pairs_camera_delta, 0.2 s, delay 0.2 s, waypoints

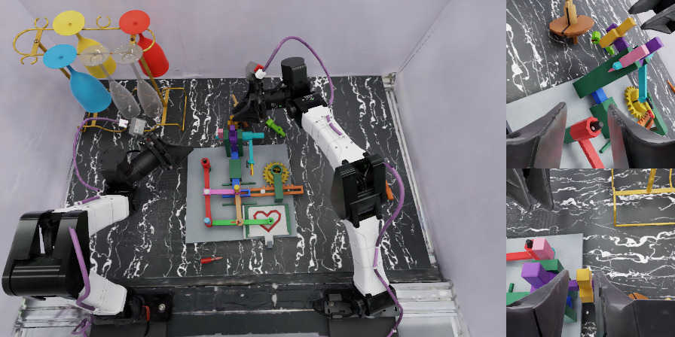R -50 -158 779, -99 12 12, -5 -87 48, 25. L -197 -63 785, 64 -65 40, 63 15 -76, 40. Camera 839, 1 -37 -93

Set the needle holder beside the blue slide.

R: position x=+6 y=-6 z=-14 rotation rx=+1.7 ry=-0.5 rz=-0.1 grip=+1 | L: position x=+0 y=+0 z=+0 rotation rx=-0.1 ry=-0.1 rz=+0.0 grip=+1
